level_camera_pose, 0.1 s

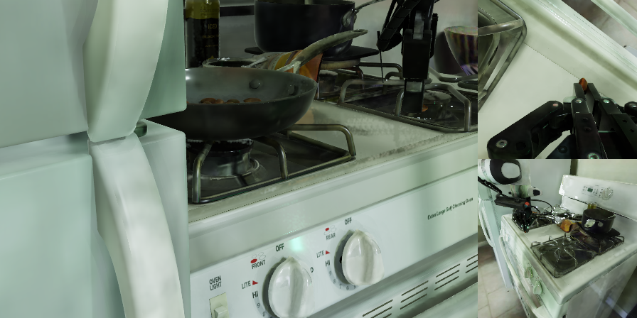R 197 155 707, -1 100 2, -29 2 -96, 9. Camera 209, 0 30 95, 100 0 0
R549539427499600502471502404009

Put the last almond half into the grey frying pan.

R547535426499600500470500404000
